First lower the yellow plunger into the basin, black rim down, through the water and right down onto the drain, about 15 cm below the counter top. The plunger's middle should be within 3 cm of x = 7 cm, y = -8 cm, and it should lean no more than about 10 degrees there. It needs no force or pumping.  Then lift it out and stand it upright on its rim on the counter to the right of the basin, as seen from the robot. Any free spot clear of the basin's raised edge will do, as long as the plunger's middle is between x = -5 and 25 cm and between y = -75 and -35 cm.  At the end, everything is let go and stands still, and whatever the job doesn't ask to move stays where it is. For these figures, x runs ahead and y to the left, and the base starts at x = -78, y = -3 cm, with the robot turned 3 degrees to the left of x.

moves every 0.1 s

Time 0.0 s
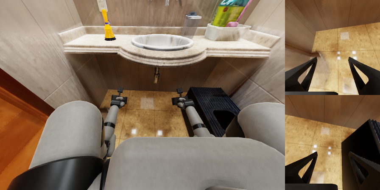C547 R587658386512567574598479504089e578605268 L448657386486565575598522500089e460604268

R491494494502498502500 L500500497 B500500501
R480487489504496503500 L499500494
R468481480506493505500 L500499488
R460481473506492507500 L498503480
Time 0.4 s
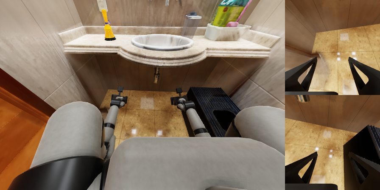C547 R580650382505561579598482508089e579607260 L449655385487563576598521500089e460605266

R458480470507491508500 L497506472
R457480470507490508500 L496505469e503510470
R458478470507490507500 L496503468e504510468
R458476471507491507500 L498505467
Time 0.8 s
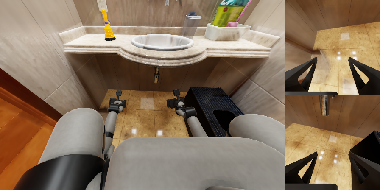C547 R564640371490552585598490518089e580609246 L448655374485563576598521501089e460608255

R458476472508491507500e497502468 L501505468
R457476472508490508500 L498504469
R459478472507491507500 L498503472
R462477474507491506500 L499503475
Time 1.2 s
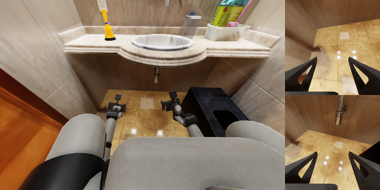C547 R548630360475541588596497529089e580609235 L449656364486564576598522500089e460610245

R469481479506493505500 L499503482e505502482
R476485483504494504500 L498502487e506502487
R486493491502497502500e506497495 L499501493
R494497496e505498499 L500500497
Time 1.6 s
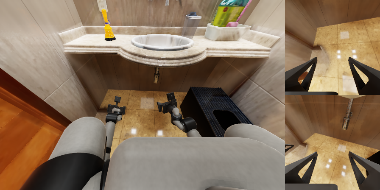C547 R540626355467535588593499536089e581608231 L448656359485564575598522500089e461610240

hold
R499498501
R500498501
R500498501
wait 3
R499492500e500493500 L500493500e500493500
